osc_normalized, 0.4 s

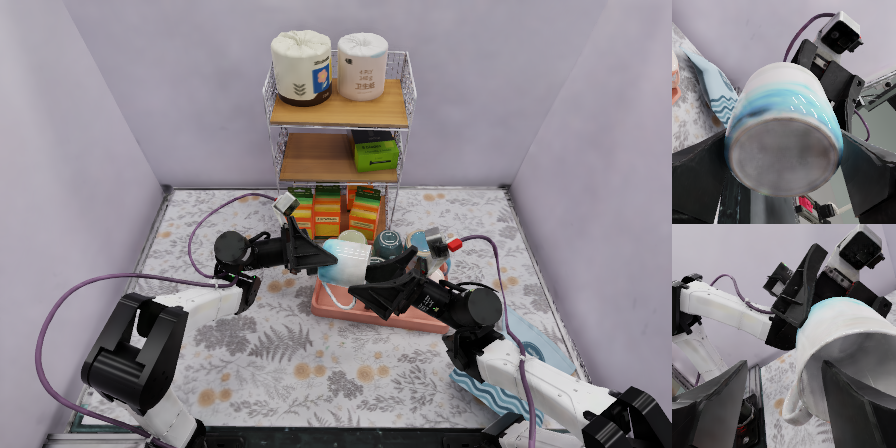R 235 -29 307, 35 87 33, 86 -17 -48, 59. L 294 18 277, 8 -98 17, -44 12 89, 86. Camera -97 12 862, 64 0 -77, 0 -100 0

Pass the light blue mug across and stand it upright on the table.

[0.014, 0.059, 0.001, 0.001, -0.009, 0.002, 0.21, 0.000, 0.000, 0.000, 0.002, 0.005, 0.000, 0.03]
